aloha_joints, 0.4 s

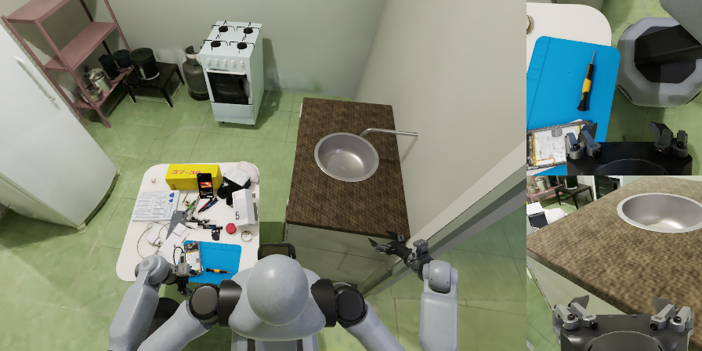R joints -132 50 110 122 51 -36 -55, 293 -451 229, 74 31 -60, 37 -93 -1, 90. L joints 151 -43 -110 -139 -8 9 77, 132 345 111, 4 -26 -97, -100 -8 -1, 76. Camera -145 16 1328, 57 2 -82, -1 -100 -3
[2.630, -0.752, -1.913, -2.434, -0.139, 0.164, 1.352, 0.85, -2.299, 0.870, 1.912, 2.123, 0.884, -0.631, -0.966, 1.00]

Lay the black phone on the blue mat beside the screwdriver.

[2.698, -1.132, -1.811, -2.293, -0.124, -0.072, 1.256, 1.00, -2.299, 0.870, 1.912, 2.123, 0.884, -0.631, -0.966, 1.00]
